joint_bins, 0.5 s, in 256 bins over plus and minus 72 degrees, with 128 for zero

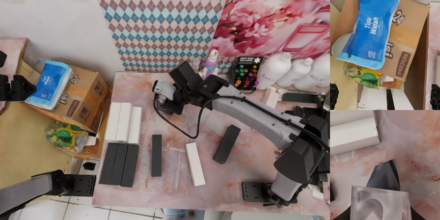R joints 47 119 101 -41 -17 -23, 317 16 125, 12 56 -82, 96 -26 -4, 28. L joints 13 78 98 -84 5 10, 278 453 300, 46 1 -89, 3 -100 0, 94. Camera 59 -1 725, 36 2 -93, 3 -100 -1

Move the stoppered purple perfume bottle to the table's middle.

112 98 84 128 108 92 65 128 128 128 128 128 128 255
